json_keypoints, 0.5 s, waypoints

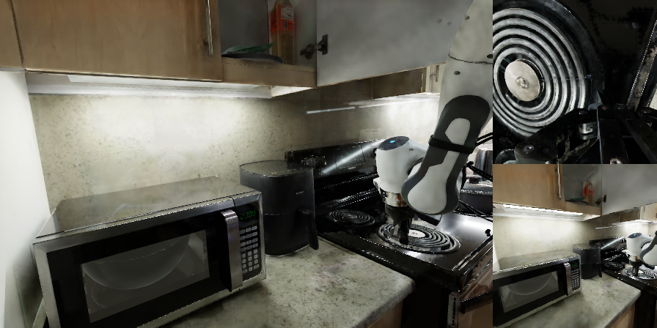R 444 -301 84, 4 -40 -92, -8 91 -40, 0. Camera 163 485 455, 80 -58 -15, -59 -81 -5
{"arm": {"points": [439.7, -253.5, 193.9, 445.3, -310.6, 88.0, 443.7, -292.0, 79.8]}}

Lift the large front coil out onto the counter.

{"arm": {"points": [442.1, -254.8, 174.0, 447.5, -312.4, 68.4, 445.9, -293.8, 60.1]}}
